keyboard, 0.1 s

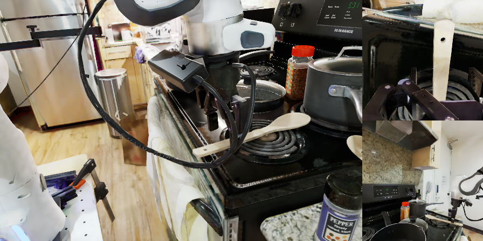R 66 236 405, 9 99 6, -43 -2 90, 71. Camera 333, -3 44 90, 100 7 0

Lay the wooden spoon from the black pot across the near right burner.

> r17 z17
